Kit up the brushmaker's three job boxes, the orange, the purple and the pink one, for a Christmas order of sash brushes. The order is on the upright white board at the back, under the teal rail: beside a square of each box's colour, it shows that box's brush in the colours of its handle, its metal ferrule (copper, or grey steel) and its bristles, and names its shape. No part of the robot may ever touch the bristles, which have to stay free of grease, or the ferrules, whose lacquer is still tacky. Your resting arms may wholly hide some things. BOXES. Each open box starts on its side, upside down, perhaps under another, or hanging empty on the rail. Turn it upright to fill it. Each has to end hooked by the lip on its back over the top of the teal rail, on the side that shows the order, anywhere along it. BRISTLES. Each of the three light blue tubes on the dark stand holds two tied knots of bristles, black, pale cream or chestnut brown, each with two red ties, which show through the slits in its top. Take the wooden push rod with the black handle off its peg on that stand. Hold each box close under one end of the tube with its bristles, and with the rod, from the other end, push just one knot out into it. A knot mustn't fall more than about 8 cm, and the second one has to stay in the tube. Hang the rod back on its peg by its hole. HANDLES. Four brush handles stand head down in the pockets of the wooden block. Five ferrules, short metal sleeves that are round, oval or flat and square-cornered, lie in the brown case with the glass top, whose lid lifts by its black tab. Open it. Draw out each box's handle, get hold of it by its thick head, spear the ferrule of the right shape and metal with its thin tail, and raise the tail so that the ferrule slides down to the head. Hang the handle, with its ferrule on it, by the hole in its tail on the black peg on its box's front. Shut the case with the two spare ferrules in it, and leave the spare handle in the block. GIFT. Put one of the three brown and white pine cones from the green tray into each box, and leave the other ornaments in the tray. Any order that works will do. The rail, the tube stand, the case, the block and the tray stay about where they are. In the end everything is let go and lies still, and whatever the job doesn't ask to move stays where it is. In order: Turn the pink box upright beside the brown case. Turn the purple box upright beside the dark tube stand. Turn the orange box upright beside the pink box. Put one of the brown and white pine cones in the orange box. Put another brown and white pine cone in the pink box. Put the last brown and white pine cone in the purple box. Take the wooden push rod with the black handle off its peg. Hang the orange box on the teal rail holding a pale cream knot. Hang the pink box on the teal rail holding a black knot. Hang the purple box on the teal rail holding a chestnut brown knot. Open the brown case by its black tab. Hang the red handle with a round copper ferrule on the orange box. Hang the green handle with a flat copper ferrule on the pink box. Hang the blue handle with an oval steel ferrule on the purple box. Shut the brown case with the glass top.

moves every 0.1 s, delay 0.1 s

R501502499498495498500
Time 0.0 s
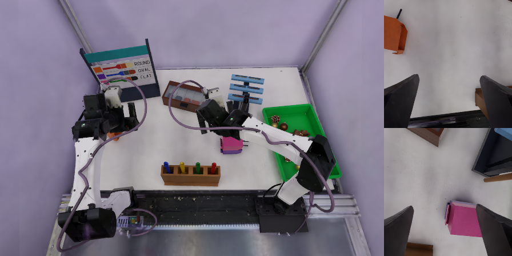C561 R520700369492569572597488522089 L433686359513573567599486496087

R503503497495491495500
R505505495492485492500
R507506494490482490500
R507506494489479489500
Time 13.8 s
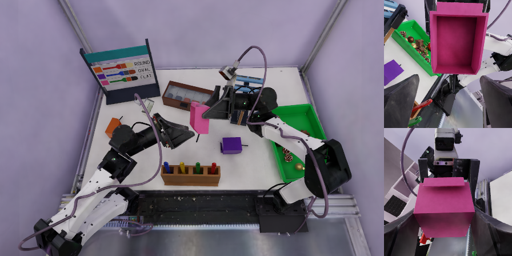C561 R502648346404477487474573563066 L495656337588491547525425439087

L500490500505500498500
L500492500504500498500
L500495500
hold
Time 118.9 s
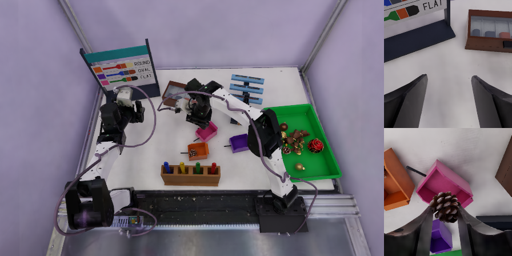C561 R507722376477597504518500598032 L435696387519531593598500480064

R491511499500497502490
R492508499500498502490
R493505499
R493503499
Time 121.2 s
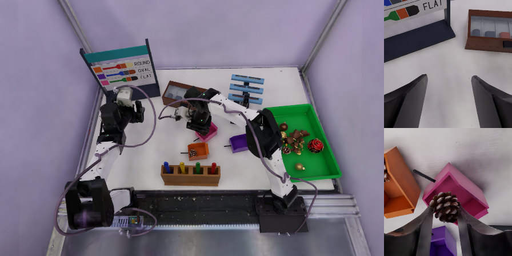C561 R507730372478598500515504599032 L435696387519531593598500480064

R498482502504500504490
R498482502504500504490
R498483502503500503490
R498488502502500502490
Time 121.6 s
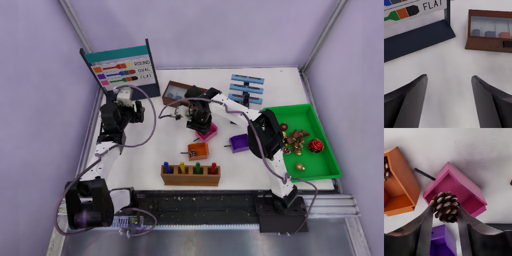C561 R507727372476597502515502599032 L435696387519531593598500480064

R499496501
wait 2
R500508500
R499514500
R499518501
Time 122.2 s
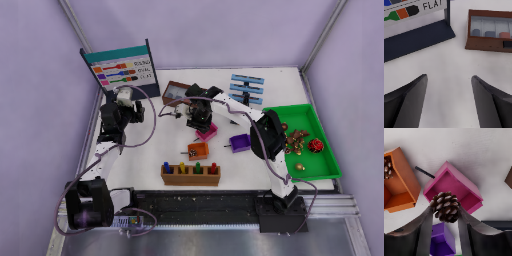C561 R507725373474597503515501599032 L435696387519531593598500480064

R500519500
R501520499
R501521498
R502523498
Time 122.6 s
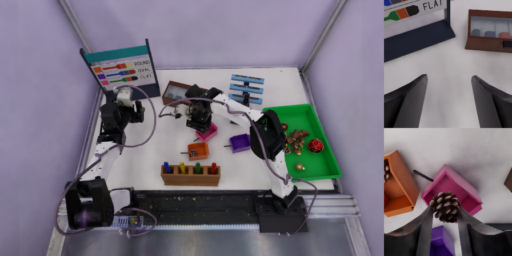C561 R506726373473596504515500599032 L435696387519531593598500480064

R502524498
R502524498
R501523499
R502521499
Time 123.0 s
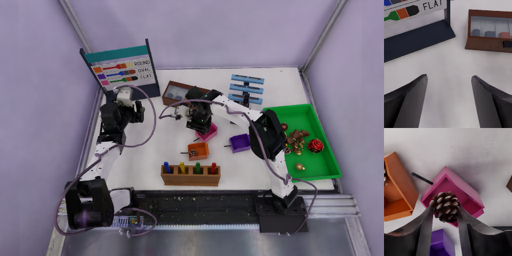C561 R506729373473596505515499599032 L435696387519531593598500480064

R502519498
R503518498498500498490
R504518497497500497490
R504518497497500497490
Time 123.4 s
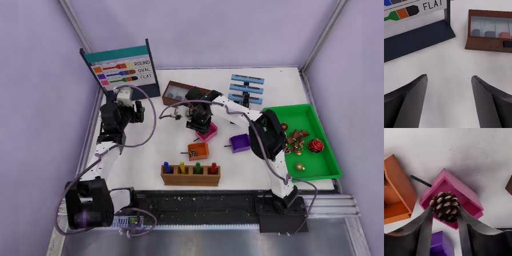C561 R506729374472596505515499599032 L435696387519531593598500480064

R504517497497500497490
R503516497497500498490
R503512497
R502506499
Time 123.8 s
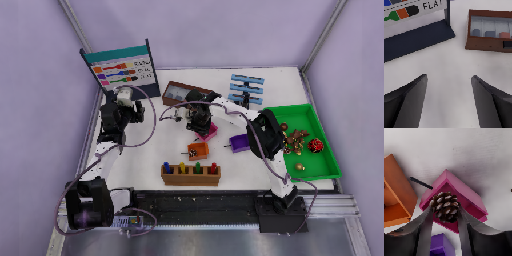C561 R506733373474597503515501599032 L435696387519531593598500480064

hold
R500498502
R500499502
R500498501
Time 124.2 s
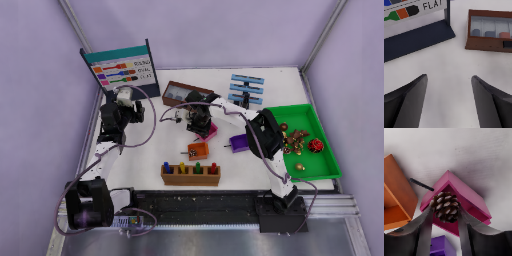C561 R506734372474597502515501599032 L435696387519531593598500480064

hold
R500499500501500500514
R500499500501500500511
R500499501501500500511
hold
R501498501
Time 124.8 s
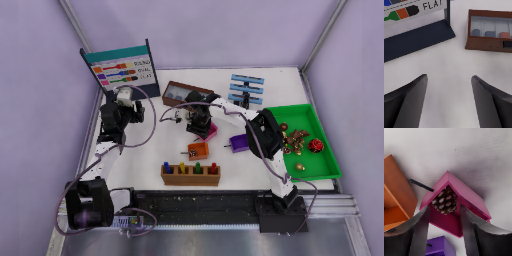C561 R506734372474597503515501599042 L435696387519531593598500480064

hold
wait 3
R501481500
R501463500
R506452498501506501500
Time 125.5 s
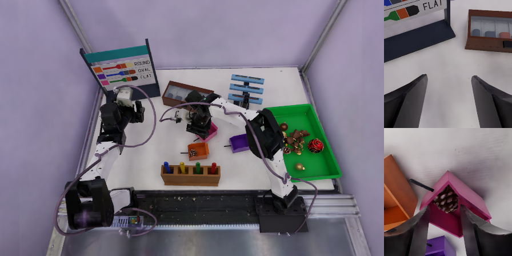C561 R506734372475597502515502599042 L435696387519531593598500480064

R511445498503513503500
R523453491503520504500
R532462486503526505500
R540475483502530505500
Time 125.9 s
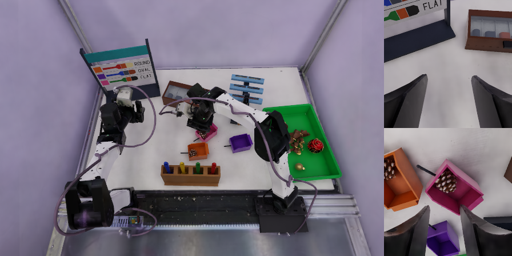C561 R509721371472596507522499598042 L435696387519531593598500480064

R542482488503532506500
R540485491504532507500
R538487493505532508500
R525489497505524506500
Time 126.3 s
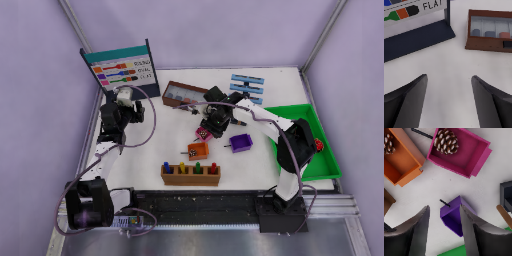C561 R523717364472595515547500588042 L435696387519531593598500480064

R525490498505524507500
R527492497506525507500
R525496496504521505500
R529492495505523506500
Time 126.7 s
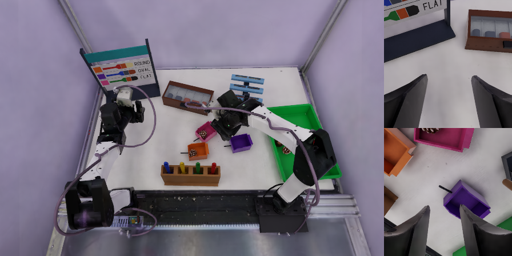C561 R533716360472593523564501577042 L435696387519531593598500480064

R529491497506525507500
R525496496504521505500
R530496496504523505500
R531495497505524506500
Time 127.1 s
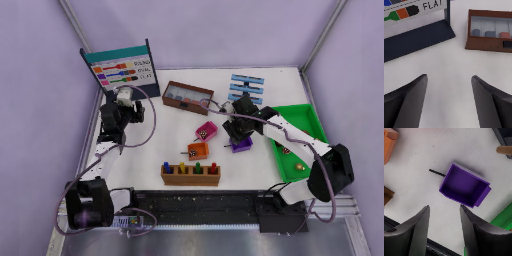C561 R543714356473591531577501564042 L435696387519531593598500480064

R526499496503521505500
R532499496504523505500
R531498498504524505500
R540504494503528505500
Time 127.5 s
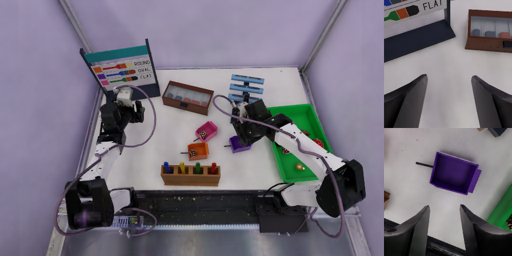C561 R552714354475589539587503549042 L435696387519531593598500480064

R545503495503531506500
R544504495504531506500
R543505495504531506500
R541506495504530506500
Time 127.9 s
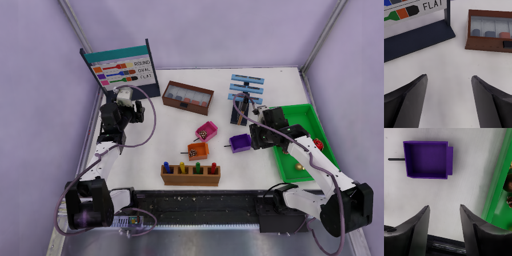C561 R566715350483587547597507523042 L435696387519531593598500480064

R541507496503530505500
R541507497504529505500
R540507497504529505500
R539508495504529505500
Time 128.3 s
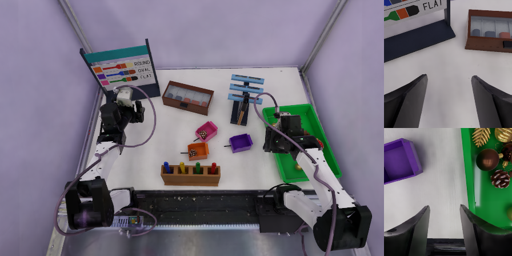C561 R579718347494585552599511494042 L435696387519531593598500480064

R536507496504527506500
R525504499504520505500
R521504500503517504500
R517503501504514504500
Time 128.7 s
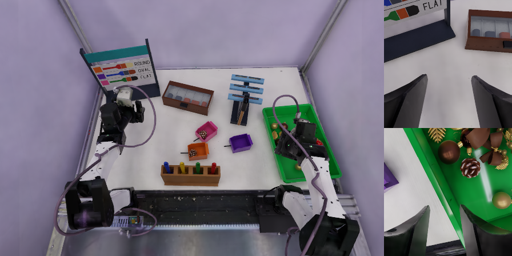C561 R591721344506584554594513469042 L435696387519531593598500480064

R518503501504514504500
R518503501504514504500
R510501504503509503500
R507501504503507503500
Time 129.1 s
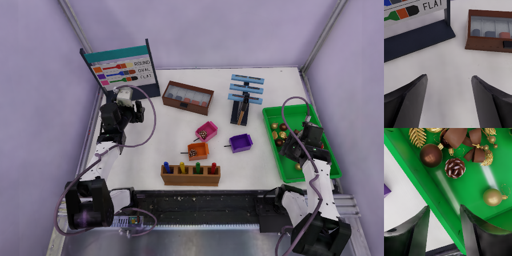C561 R596722343511583554589516457042 L435696387519531593598500480064

R507500504503507502500
R509501503503508502500
R510501503503509502500
R510501503503508502500
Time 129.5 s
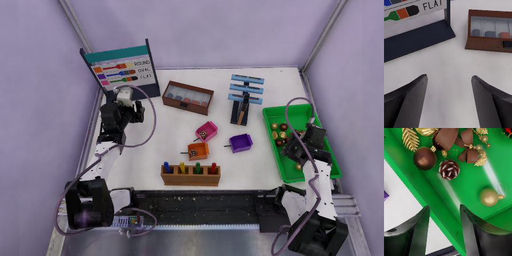C561 R598723342513583554587517453042 L435696387519531593598500480064

R509501503503508502500
R506500504503506502500
R503499505503504502500
R501498505502503502500
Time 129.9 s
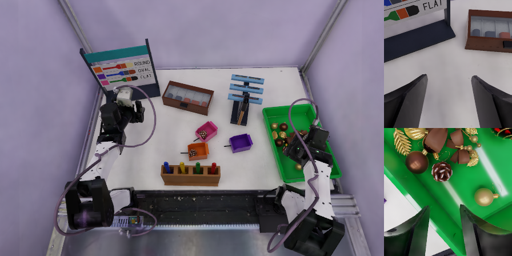C561 R601723342516583554584518448042 L435696387519531593598500480064

R501499505502503502500
R501499505502503502500
R501498505502503501500
R501498504502502501500
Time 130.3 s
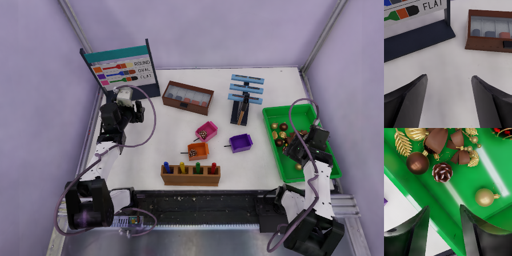C561 R601723342516582554583519448042 L435696387519531593598500480064

R501498503
R501499502
hold
hold
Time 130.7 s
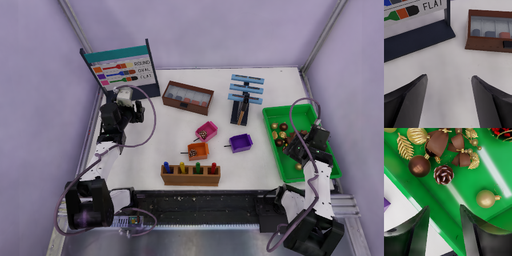C561 R601723343516582556582520447042 L435696387519531593598500480064

hold
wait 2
R501511508500500500507
R503520515500500500507
R503522515500500500506
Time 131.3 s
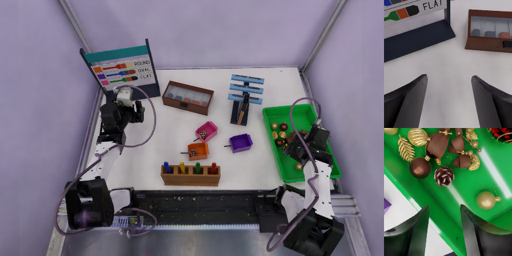C561 R601723344516581556582521447045 L435696387519531593598500480064

R503522515
R504515517502500498500
R504512518504499498500
R503509514503499498500
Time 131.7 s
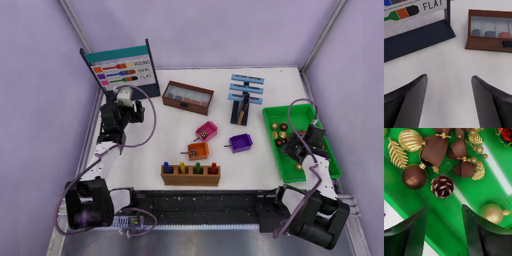C561 R602731347515583554581521446048 L435696387519531593598500480064

R503509511
R502507509
R502507509
R501509507
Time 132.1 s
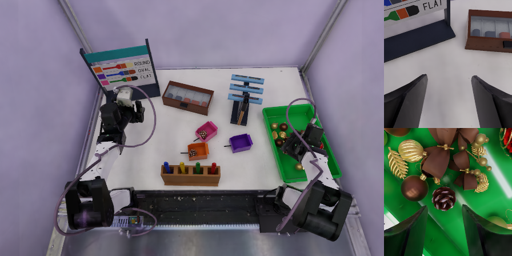C561 R603734351515582555582521446048 L435696387519531593598500480064

R500509506
R500509506
R500507505
R500505503
